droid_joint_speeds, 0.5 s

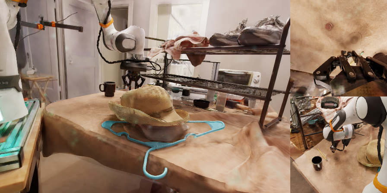R joints -3 24 16 -127 2 156 -48, 551 157 62, 6 15 -99, -84 54 3, 31. Camera 188 -662 245, 47 85 -23, 88 -46 7

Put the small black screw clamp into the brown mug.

[0.27, -0.19, -0.05, -0.04, -0.09, -0.18, 0.69, 1.00]
